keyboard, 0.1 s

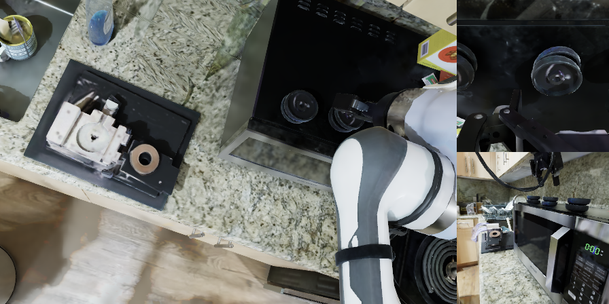R 405 640 237, 9 93 36, -97 0 25, 88. Camera 1006, 24 95 22, 97 -24 0

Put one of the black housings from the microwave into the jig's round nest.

> d1 f5 w3 x6
